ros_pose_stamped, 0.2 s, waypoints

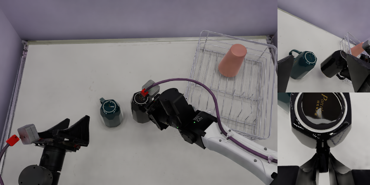R 342 0 123, 52 51 -68, 70 -71 0, 14. L 281 237 256, 99 -16 5, -15 -77 62, 88. Camera 34 55 929, 44 -1 -90, -3 -100 -1
right_pose: {position: {x: 0.3421, y: -0.0002, z: 0.1229}, orientation: {x: -0.850, y: -0.347, z: -0.367, w: 0.151}}
right_gripper: {position: 0.0137}
left_pose: {position: {x: 0.2811, y: 0.2374, z: 0.2562}, orientation: {x: 0.668, y: 0.175, z: 0.661, w: 0.294}}
left_gripper: {position: 0.0884}

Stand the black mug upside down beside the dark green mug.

right_pose: {position: {x: 0.3474, y: 0.0266, z: 0.0803}, orientation: {x: -0.819, y: -0.327, z: -0.440, w: 0.170}}
right_gripper: {position: 0.0000}
left_pose: {position: {x: 0.2811, y: 0.2374, z: 0.2566}, orientation: {x: 0.667, y: 0.175, z: 0.662, w: 0.294}}
